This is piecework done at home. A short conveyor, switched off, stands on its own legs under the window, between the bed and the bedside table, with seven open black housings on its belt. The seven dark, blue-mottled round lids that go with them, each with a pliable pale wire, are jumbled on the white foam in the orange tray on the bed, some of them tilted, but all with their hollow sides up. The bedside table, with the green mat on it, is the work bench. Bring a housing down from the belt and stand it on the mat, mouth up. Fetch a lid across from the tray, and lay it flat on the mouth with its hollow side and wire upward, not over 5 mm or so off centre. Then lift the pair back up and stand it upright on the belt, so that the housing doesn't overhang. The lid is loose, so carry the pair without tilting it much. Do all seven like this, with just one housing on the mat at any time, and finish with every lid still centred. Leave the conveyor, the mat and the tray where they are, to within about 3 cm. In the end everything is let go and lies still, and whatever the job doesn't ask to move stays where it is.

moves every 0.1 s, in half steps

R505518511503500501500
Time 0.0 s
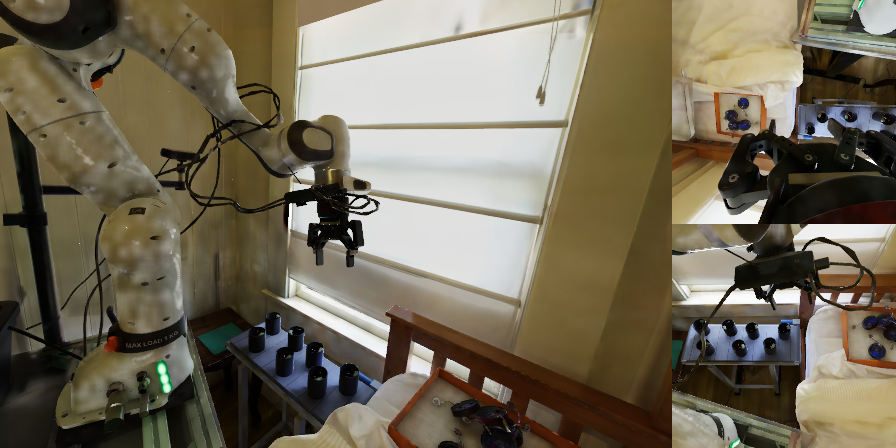C513 R506562397509596472423524559088e401456364

R510536520
R518564536507500502500
R524584551511500503500
R531610566514502504500
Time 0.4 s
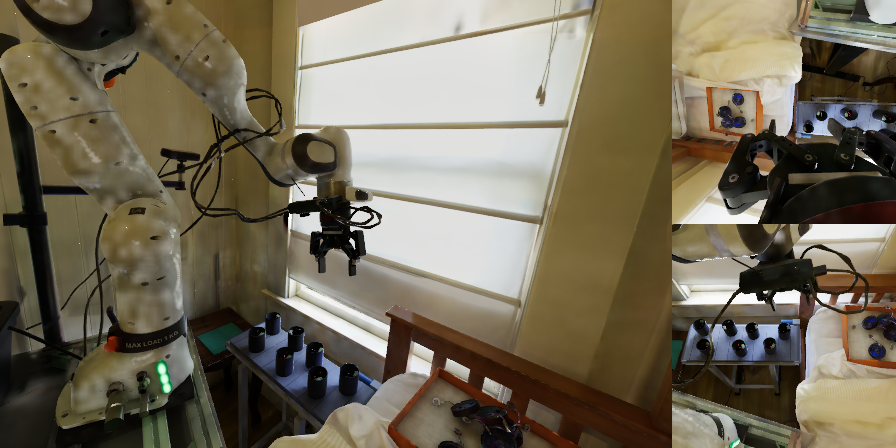C513 R509570402509596475422522559088e407455368

R536626575516504505500
R540642582517504507500
R543650585518504509500
R548656586518506509500
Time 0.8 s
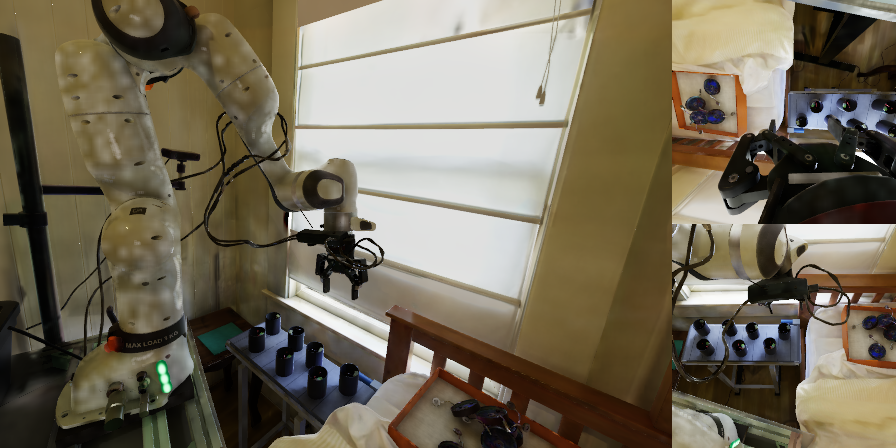C513 R512590412506599484421515560088e425455377

R554658586517506507500
R557660583517504507500
R556664579517502507500
R551662570515500508500
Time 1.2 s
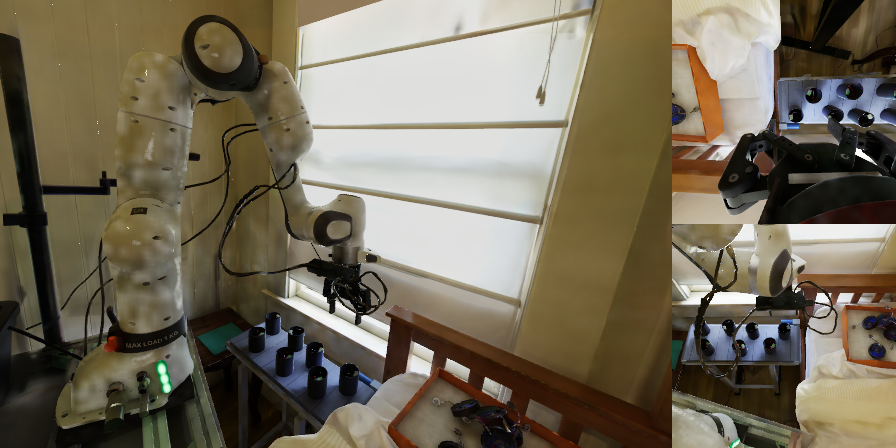C513 R517613423503600493423506563088e447462389

R548660567514500506500
R543650556512500505500
R540640548509500503500
R537624537507498502500
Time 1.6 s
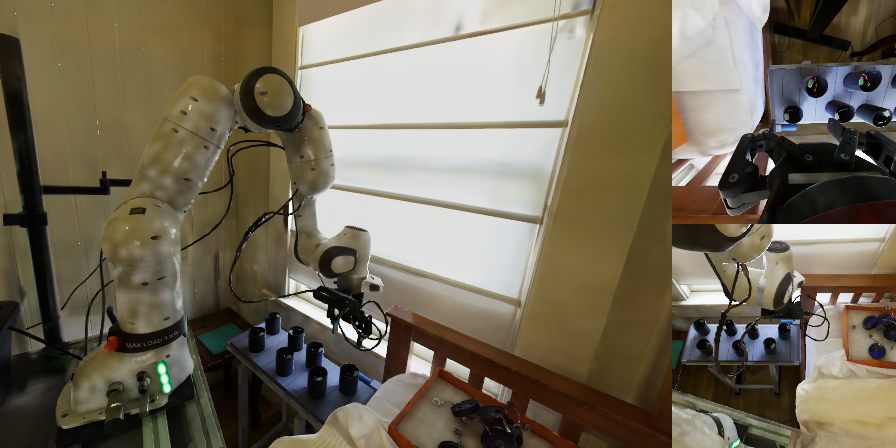C513 R520635430500600498423501563088e464475399

R534610529
R529592525
R525580519
R522562516
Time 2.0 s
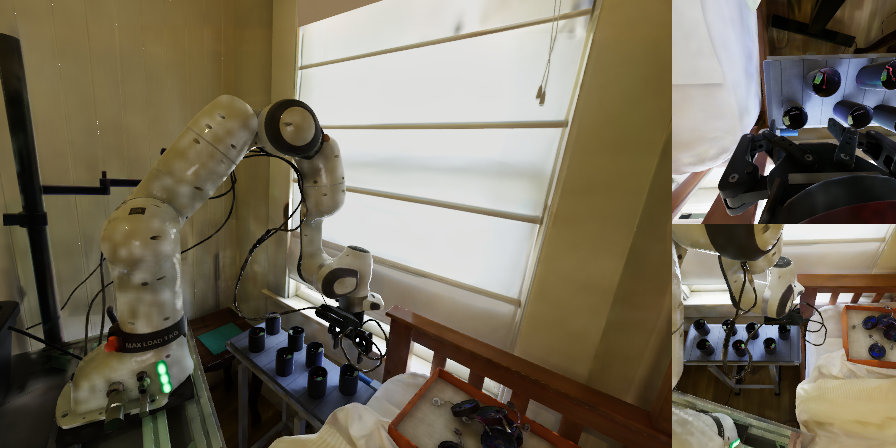C513 R522648432499600498422500563088e473486404

R519548515
R519528513
R516514512
R516504510
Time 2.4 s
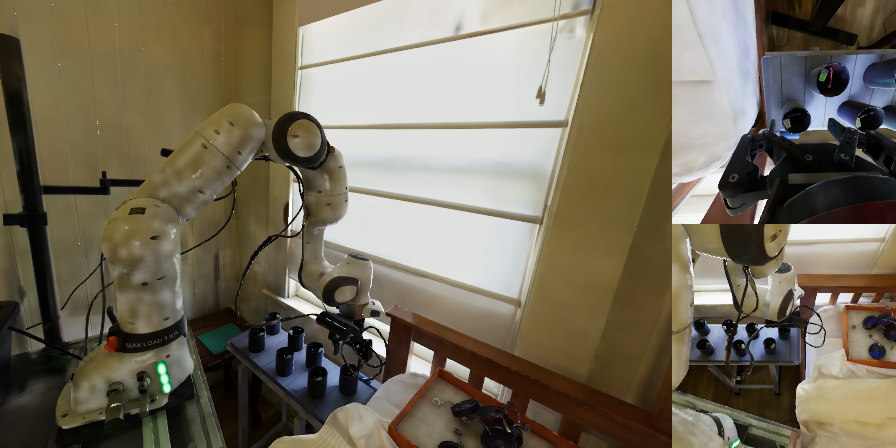C513 R523653432499600498422500563088e476490406

R514500510
R513500508
R511500509
R509500508
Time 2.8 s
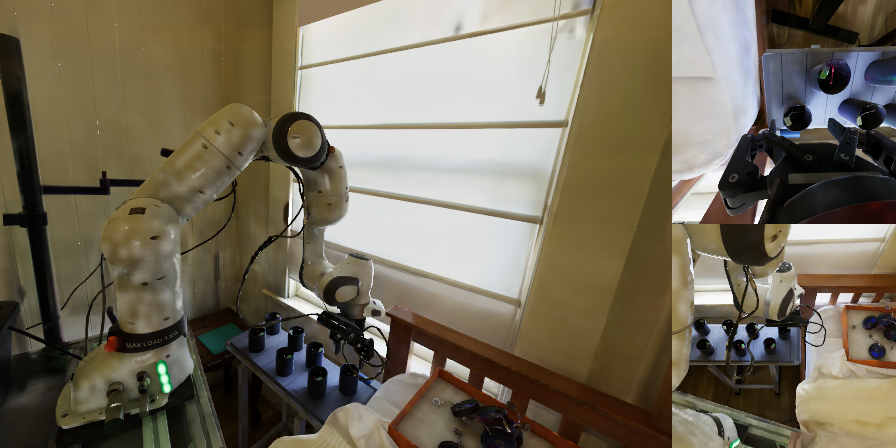C513 R524653433500600499422500563088e476490406

R506502505
R503502501
hold
hold
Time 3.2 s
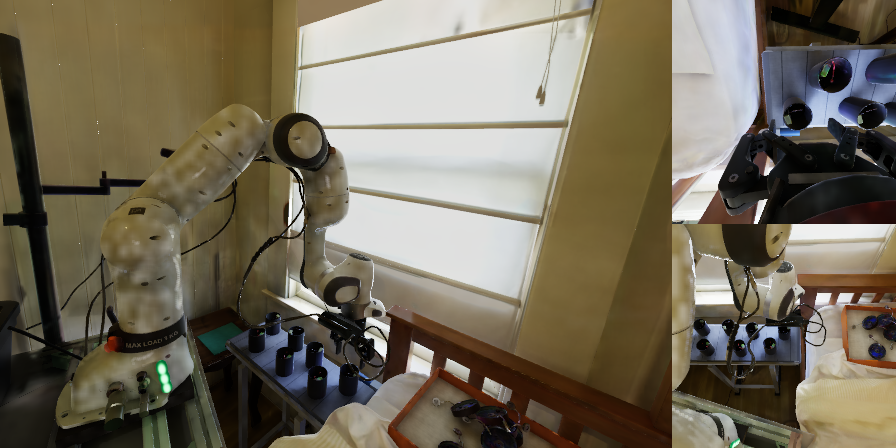C513 R524653434500600500422500563088e476491406

hold
hold
R501518502
R503536503
R505554503500502500494
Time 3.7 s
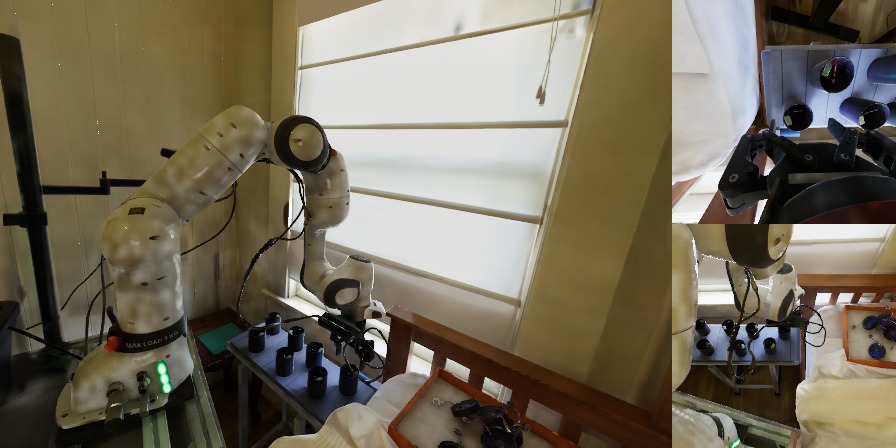C513 R524655434500600500422500563087e477493406

R505564503500502500494
R505562503
R504554501
R506540500
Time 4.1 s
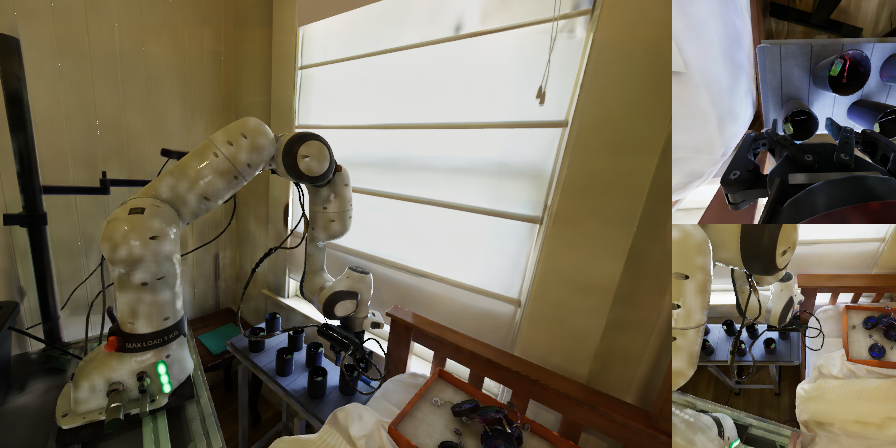C513 R524664434499600500422499563082e481499408

R506528500
R506514500
R506506500
R504500499
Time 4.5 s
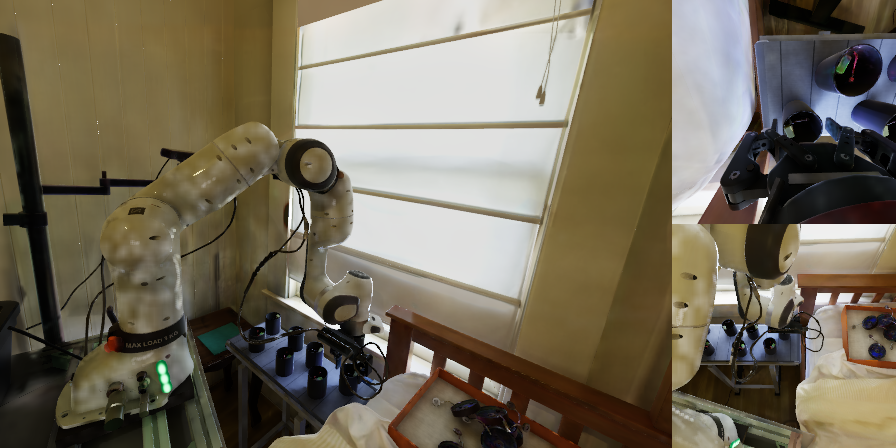C513 R524667434499600500422499563082e482502408

R504500499
hold
hold
R501500497499500498460
R501500497499500498460
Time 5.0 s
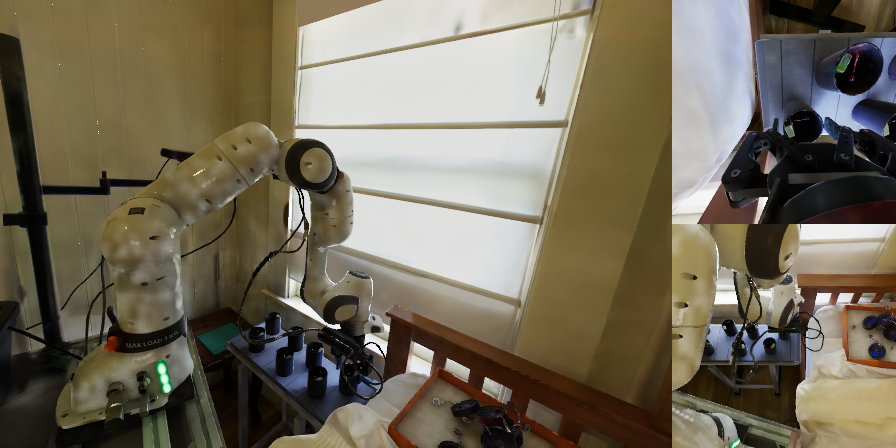C513 R525667434500600500422499563074e482502408

R501500497498500501460
R499500496498500501460
R499500496498500501460
R499500496498500501460
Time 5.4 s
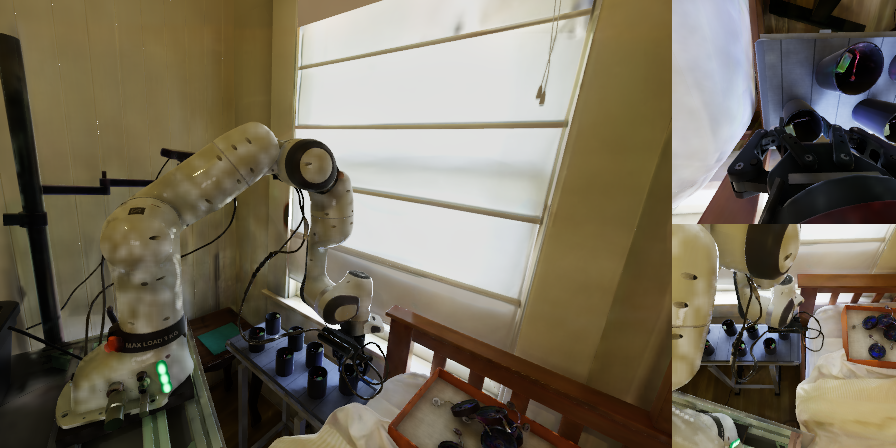C513 R525667434500600501422499563062e482502408

R499500496498500501460
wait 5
R499480496
R499462496
R499428496
R496396501
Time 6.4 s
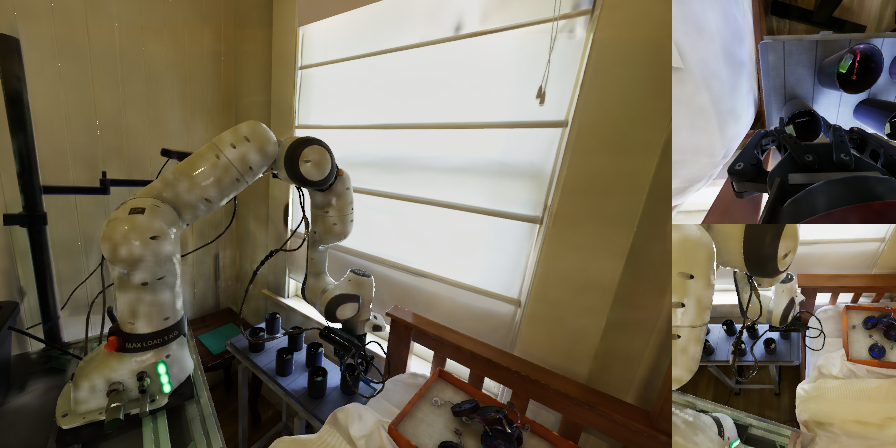C513 R526665434500600500422500563062e481501408

R477362514
R456340520
R408360548
R365386572
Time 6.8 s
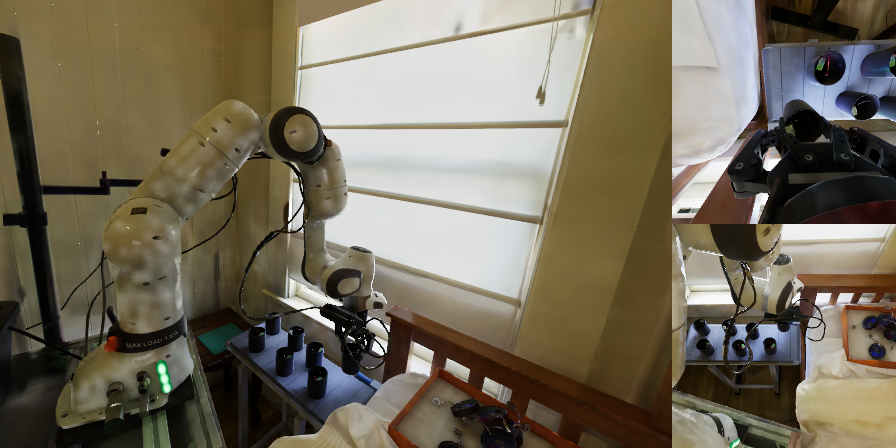C513 R523647438501600499423501563062e472487407

R333428588
R319458597
R322476595
R332484592
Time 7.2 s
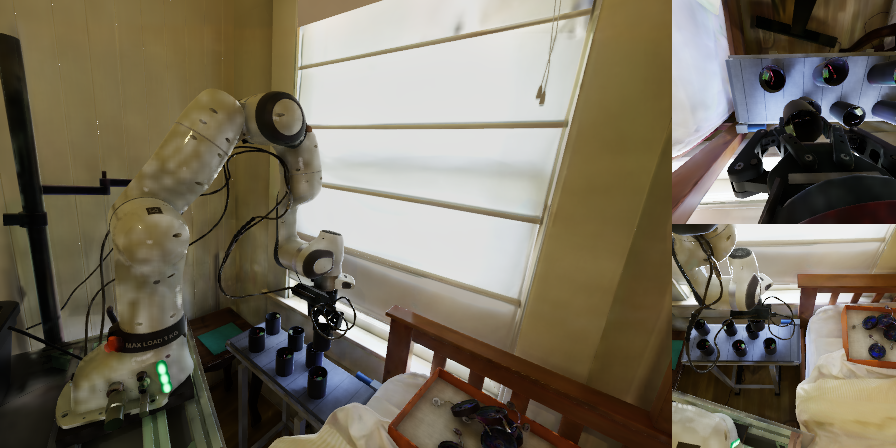C513 R498642454498600498422500563062e459480414

R342484591
R348484590
R350482591505502496490
R353482592505502496490
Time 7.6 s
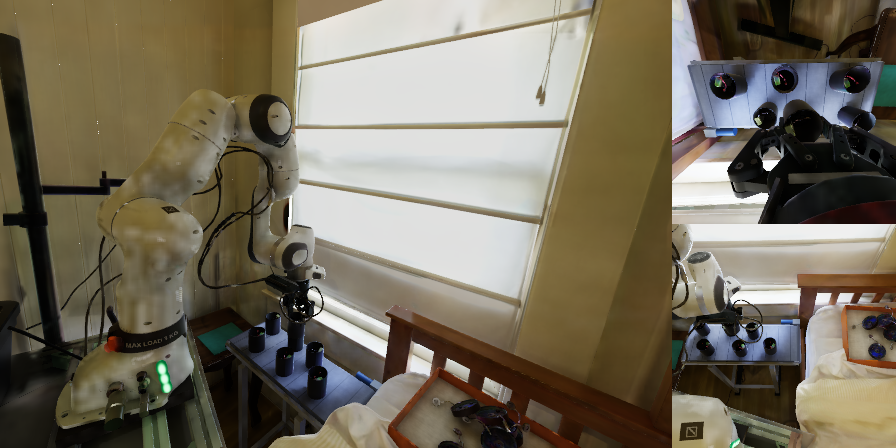C513 R474643469499600498422501562062e448479423

R352484595505502496490
R352486595
R355488598
R356492602
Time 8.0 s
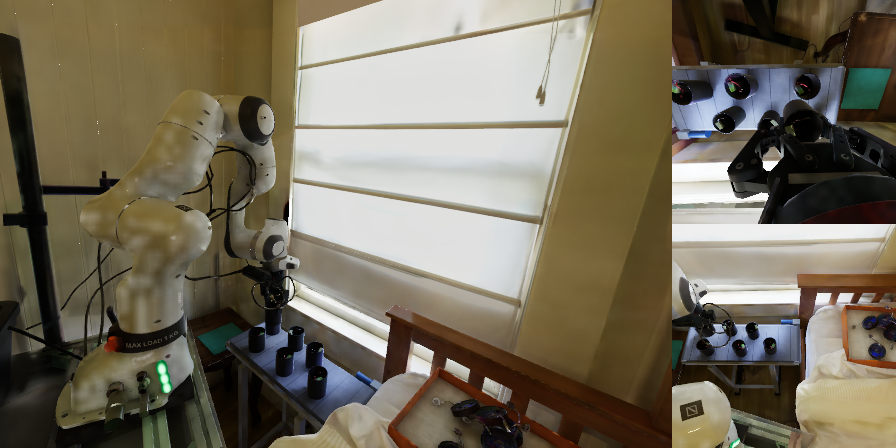C513 R453642481500600499422501562062e436479429

R358496603
R358502603
R356506604
R355508606
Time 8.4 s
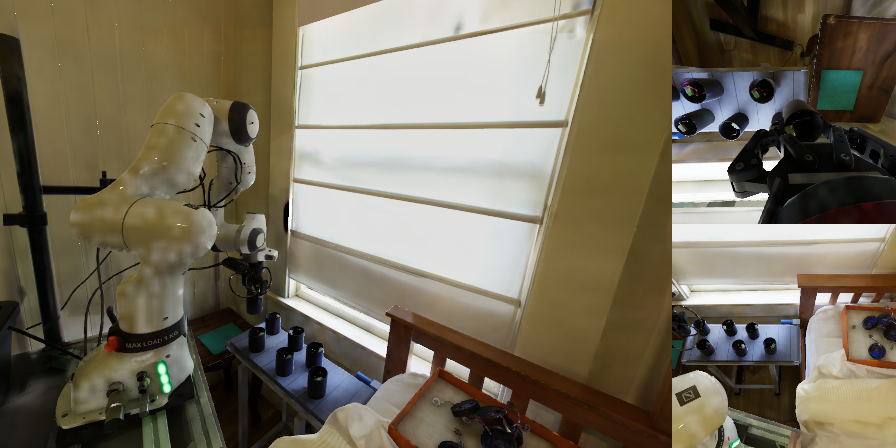C513 R428641498501600500422501562062e422481435

R355510606
R353512607
R355528606
R355542606
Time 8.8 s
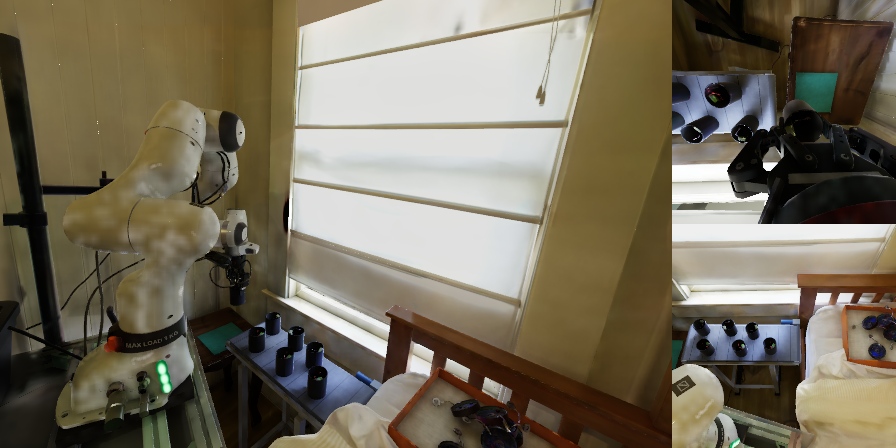C513 R406641513502600500422501562062e411488440

R371582595
R385618586
R416652566
R442674550
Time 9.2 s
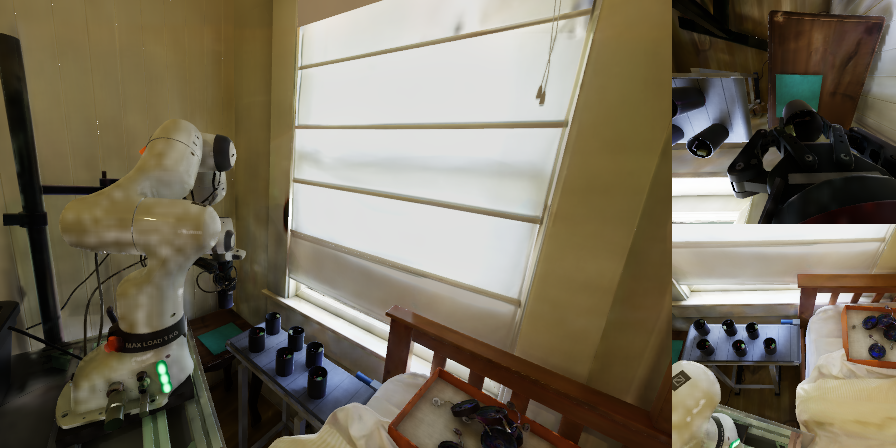C513 R390656522503600500422502562062e402503448

R467672534499502504490
R478660530500504506490
R482634529502504508490
R482610529504504507490
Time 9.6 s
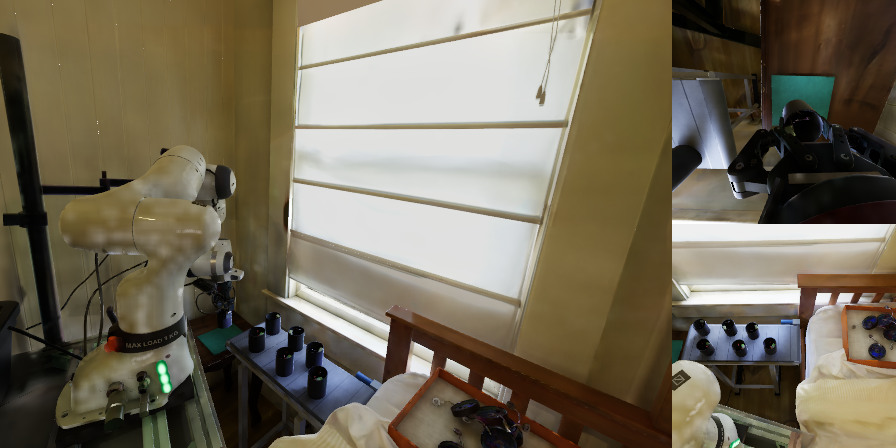C513 R389679523504600497421505562062e400523454

R484586528507504508490
R486570528507504508490
R487554525505504509490
R486546523504504507490
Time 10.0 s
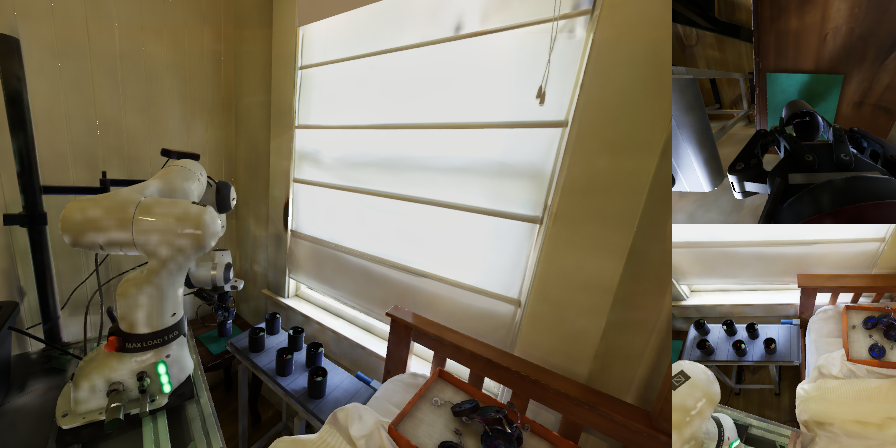C513 R389690524504600498421504561062e399534455

R486536521504504507490
R486532517502504508490
R486526515502504508490
R487522512502504508490
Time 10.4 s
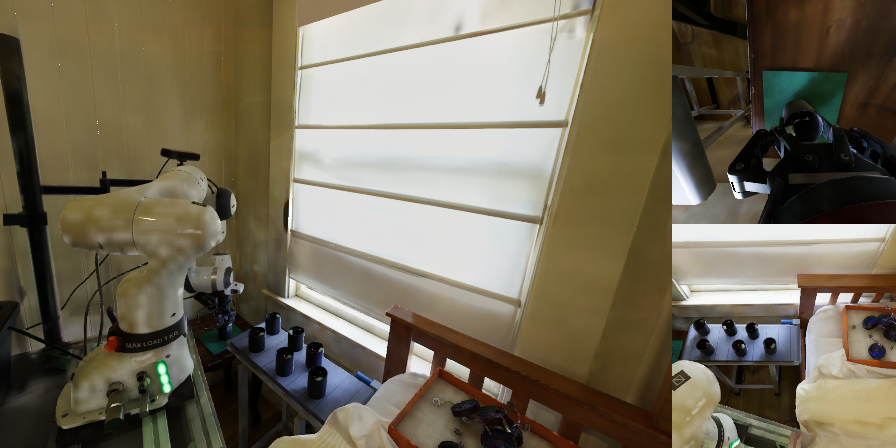C513 R388694525504600499421504561062e399539455

R487516512502504508490
R489514512502504508490
R489508512502504508490
R488506510502504508490
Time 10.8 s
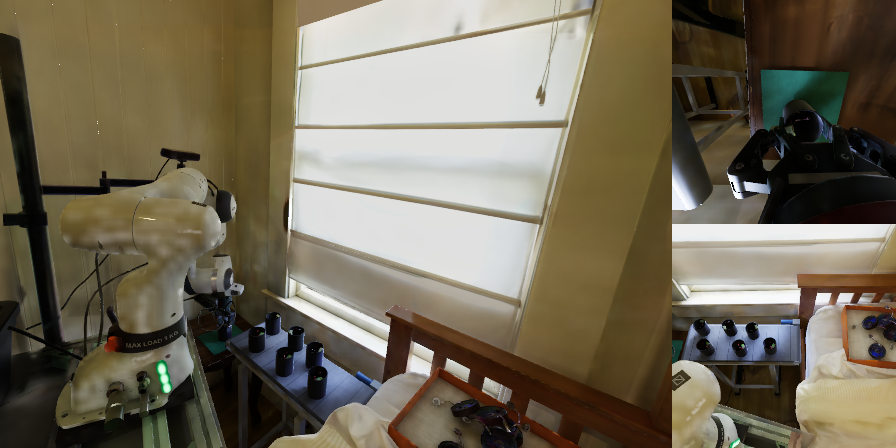C513 R388695525504600499421503561062e399541455

R488506508500504508490
R490506507500504508490
R490506507500504508524
R489506505500504508524
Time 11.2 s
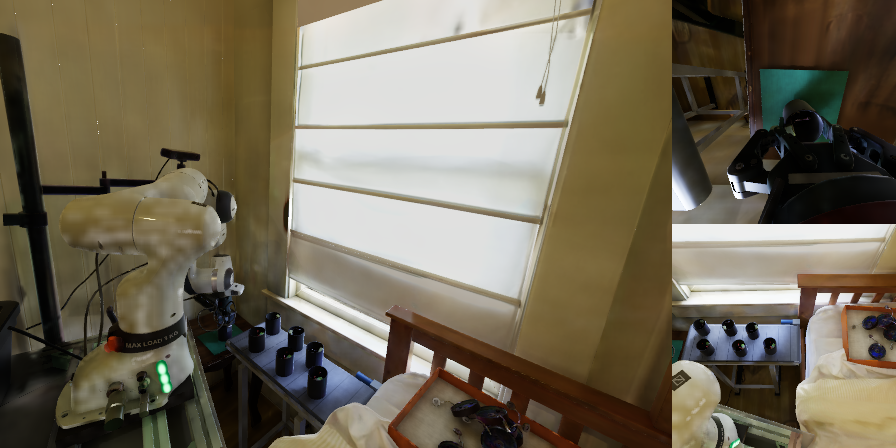C513 R388696526503600499422503562065e400541455

R489506505500504508524
R490506503500502506517
R492502502501500504508
R496500501
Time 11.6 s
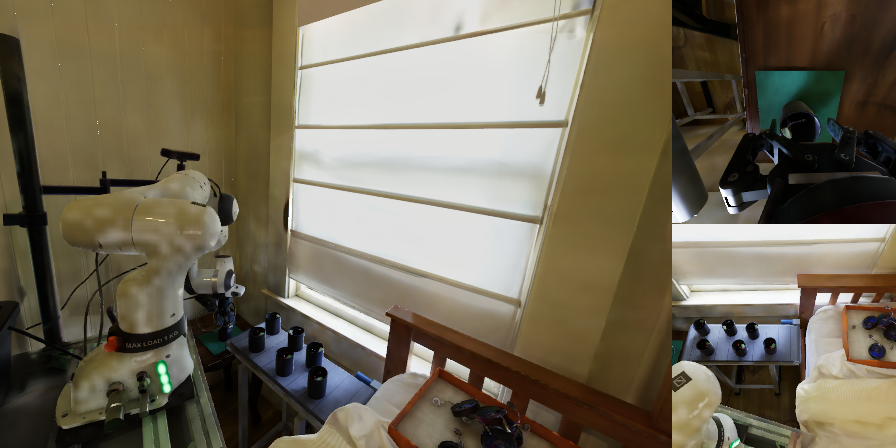C513 R387697526500600499423501564086e401542455

R498498501
hold
hold
hold
